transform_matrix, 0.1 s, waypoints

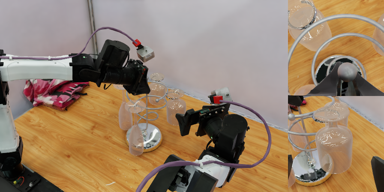R 369 -181 263, 54 84 10, 84 -54 -3, 93. L 396 3 263, 81 -40 -43, -45 -89 -1, 5. Camera -237 -397 820, 66 43 -62, 55 -84 0
right matrix: -0.028 0.844 0.536 0.369 -0.095 -0.536 0.839 -0.181 0.995 -0.027 0.095 0.263; gripper: 0.093
left matrix: 0.381 -0.449 0.808 0.396 -0.206 -0.894 -0.399 0.003 0.901 -0.014 -0.433 0.263; gripper: 0.005

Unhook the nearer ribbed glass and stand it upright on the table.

right matrix: -0.028 0.871 0.491 0.392 -0.042 -0.491 0.870 -0.149 0.999 0.004 0.050 0.221
left matrix: 0.396 -0.444 0.804 0.395 -0.205 -0.896 -0.394 0.003 0.895 -0.009 -0.445 0.260; gripper: 0.000
